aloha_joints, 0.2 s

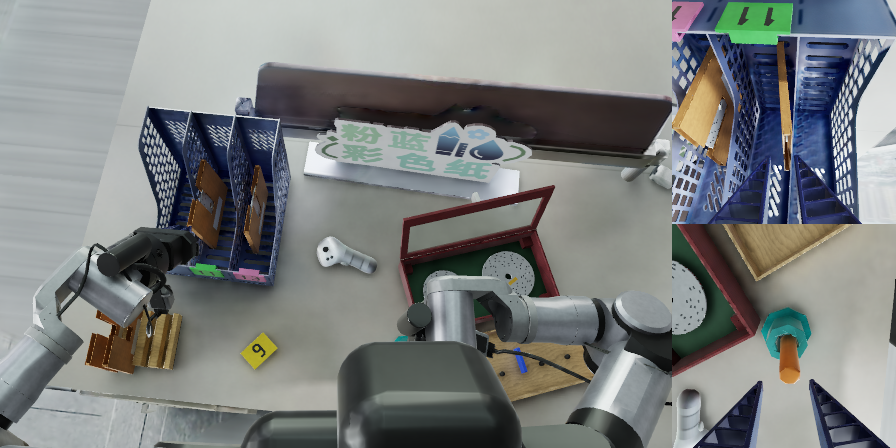R joints -53 -48 60 -133 -58 95 104, 224 -95 122, 1 0 -100, -97 25 -1, 39. L joints -11 85 -17 -116 65 43 -123, 434 335 191, 53 -17 -83, 14 98 -11, 21. Camera 71 49 1255, 33 0 -94, -2 -100 0
[-0.184, 1.478, -0.291, -2.027, 1.138, 0.757, -2.143, 0.21, -0.930, -0.839, 1.055, -2.330, -1.020, 1.655, 1.819, 0.38]

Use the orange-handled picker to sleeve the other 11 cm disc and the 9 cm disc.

[-0.184, 1.478, -0.291, -2.027, 1.138, 0.757, -2.143, 0.21, -0.938, -0.848, 1.138, -2.295, -0.982, 1.581, 1.819, 0.39]
